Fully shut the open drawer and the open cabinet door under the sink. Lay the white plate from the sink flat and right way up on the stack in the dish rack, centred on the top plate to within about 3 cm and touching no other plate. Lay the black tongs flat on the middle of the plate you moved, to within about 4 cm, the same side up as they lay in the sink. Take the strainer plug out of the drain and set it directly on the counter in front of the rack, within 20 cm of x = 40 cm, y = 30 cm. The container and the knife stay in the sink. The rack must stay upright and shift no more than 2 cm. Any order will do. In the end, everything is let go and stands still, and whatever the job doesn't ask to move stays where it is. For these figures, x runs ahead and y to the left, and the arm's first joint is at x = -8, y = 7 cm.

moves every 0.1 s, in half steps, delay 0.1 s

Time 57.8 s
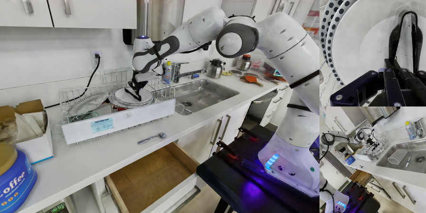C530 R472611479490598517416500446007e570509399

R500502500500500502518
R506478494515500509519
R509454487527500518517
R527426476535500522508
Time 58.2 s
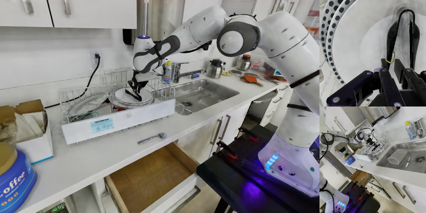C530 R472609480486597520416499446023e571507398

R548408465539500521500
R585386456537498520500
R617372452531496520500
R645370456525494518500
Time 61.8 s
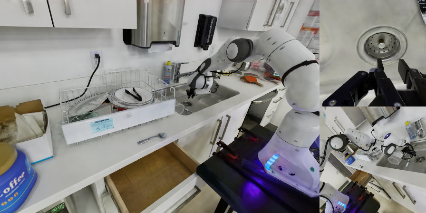C530 R579650554488592537405499470031e608526440

R501508516
R501500514
R501496508
R500494504
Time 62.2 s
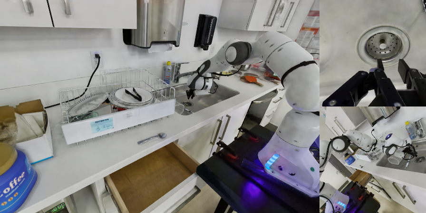C530 R579652556488592537405500470031e608529441

R500496498
R502498496
R502498496
R502498496
R502498496
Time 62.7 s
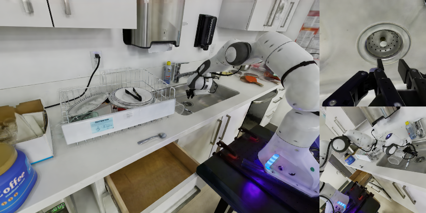C530 R579652557488592538405500470031e608529441

R502498496
R502498496
R502498496
R502498496
R502498496
R502498496
R502498496
R500498496
R500498496
R500496498
R500496498
hold
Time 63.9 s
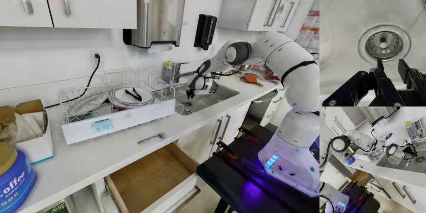C530 R579652557488592537405500470031e608529441

hold
hold
hold
hold
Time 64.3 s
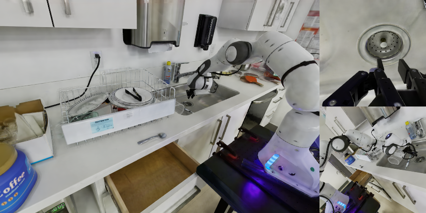C530 R579652556488592537405500470031e608529441

R496514504
R497528508
R495556514
R493582520
R492594531
R491596539
R491580543
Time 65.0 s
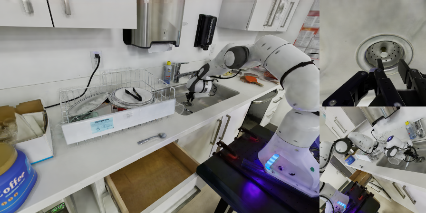C530 R579660556489593536405500469031e608535441

R491564543
R491552541
R491546539
R492538535
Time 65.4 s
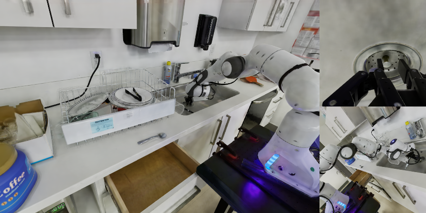C530 R579668558489593536405500469031e609546442

R492534531
R494528526
R495520522
R497516518
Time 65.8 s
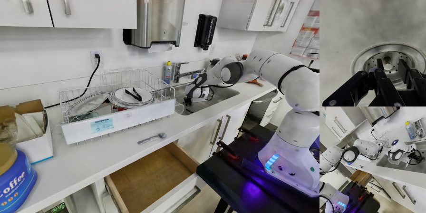C530 R578672560488593536405500469031e609553441

R499514516
R499512514
R499512512
R497508512
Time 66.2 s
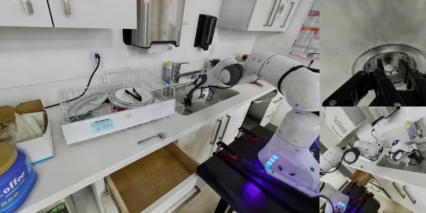C530 R578673561489593536405500469031e610555441

R495500514
R493492514
R495488512
R497490508
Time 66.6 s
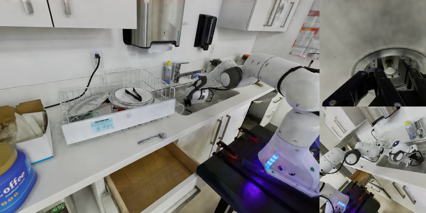C530 R578674562488592537405500470031e610558441

R500494502
hold
R502502496
R502502496
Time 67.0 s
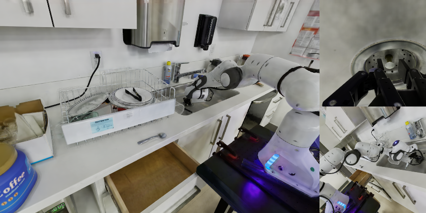C530 R578673563488592538405500470031e610559441

R502502496
R502500496
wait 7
R500496500
R500496500500500500469
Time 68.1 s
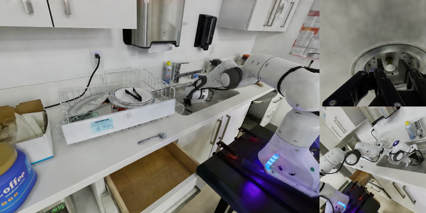C530 R578674562488592537405500470031e610559441

R500496500500500500469
R498496500500500500471
R498498500500500500481
R500500500500500500485
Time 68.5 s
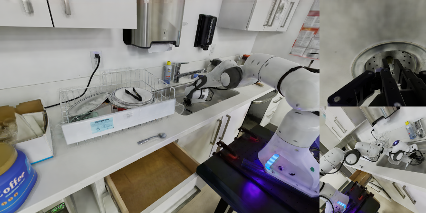C530 R578673563488592537405500470015e610558441

R498500500500500500485
R498500500500500500485
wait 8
R500488500
R500476500
R500454498
R502436496
R504398476
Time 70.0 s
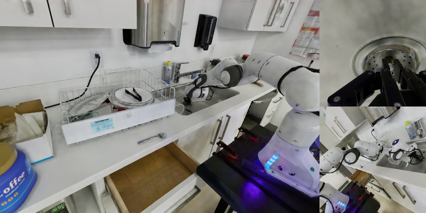C530 R577670563488592537405500470015e609554441

R509368457496500498490
R512342431494500498490
R516324413492498499490
R519318397490498497490
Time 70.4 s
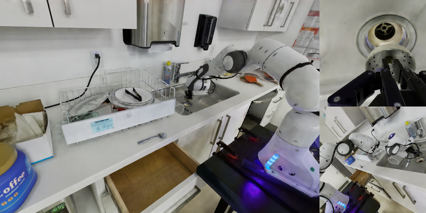C530 R577652562489592538404500471015e608535441

R525318386490498497490
R524330370490496497490
R523340354490496497490
R517368331490496497490
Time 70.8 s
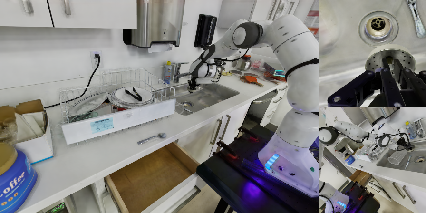C530 R579625551489593536404500472015e608506432

R510388313490496497490
R503422297490498497490
R496444290492500497490
R492460290494500498490
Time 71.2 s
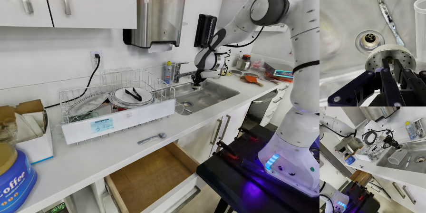C530 R579610527490594531405500470015e610484415

R491466296
R489468302498500500490
R487466306
R474464311
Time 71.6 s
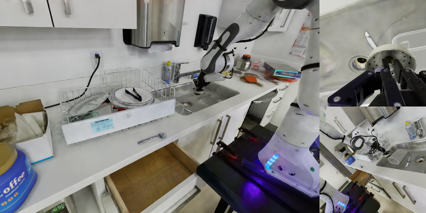C530 R577607496493596528405502470015e613472398

R462464314500502506490
R440468324503502508490
R427470332503502510490
R408474350507502510490
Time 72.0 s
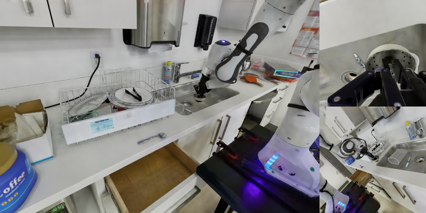C530 R571606467494596527405503469015e622465385

R395478365509504507490
R378482382510504505490
R365488395512504505490
R356492405514504503490
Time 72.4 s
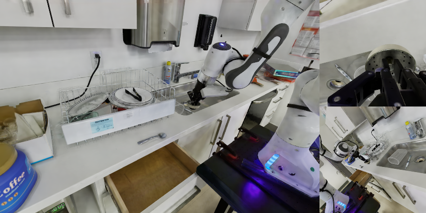C530 R556605442490595529405499469015e627463379

R348496412516504503490
R360520443514502501490
R376546468512502501490
R406566500508502499490
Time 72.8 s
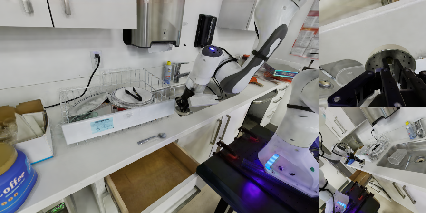C530 R538605424488593534405499469015e620464376

R429578521506502500490
R444570528
R451560523
R457546521
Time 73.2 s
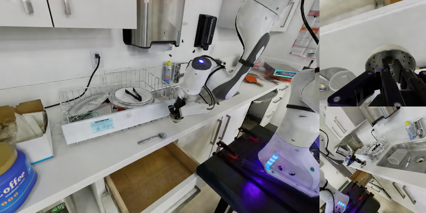C530 R532615423490592537405501470015e607468378

R461534519
R463522516
R463514516
R465508514
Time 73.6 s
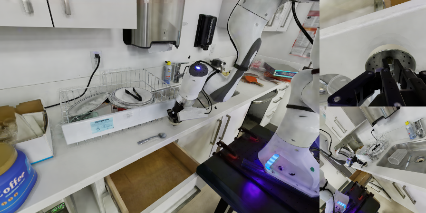C530 R532620424490592537404502471015e602470380

R465504514
R467504514
R467502514
R467502514
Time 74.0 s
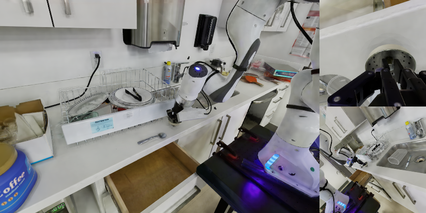C530 R531621424490592537404501471015e601471380

R473504512
R480504507
R490504503
hold
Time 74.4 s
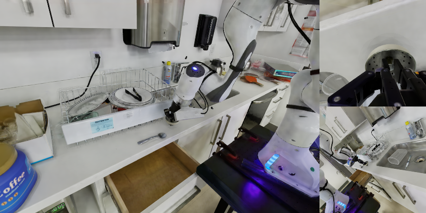C530 R527621426488592537405500470015e599472381

hold
R504500498
R506500498
R506500498
R506500498
R506500498
R506500498
R506500498
R506500498
R506500498
R506500498
R504500498
R504500498
R504500498
R504500498
hold
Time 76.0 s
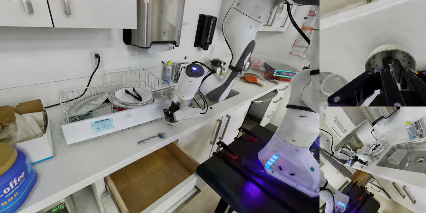C530 R527621426488592537405500470015e598472381

hold
hold
hold
hold
R500500500500500500520
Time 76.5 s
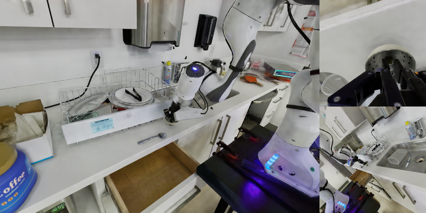C530 R527621425488592537405500470015e599472381

R500498500500500500520
R502478496500500500521
R498454494500500500513
R486436467500500498500
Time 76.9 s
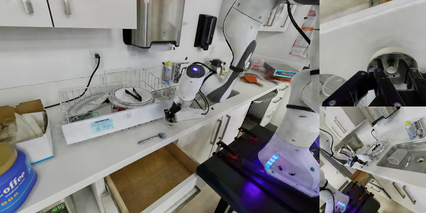C530 R528621425489592537405500470034e599472380

R480424441498498496500
R465432394495494492487
R453444359493492486487
R445456335491490485481
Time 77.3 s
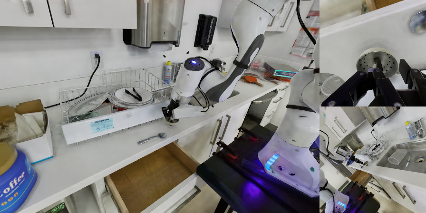C530 R524614414490593534404500471029e604469376

R439464326491490483490
R439472326491490483482
R441478328491490483490
R459496326491488485486
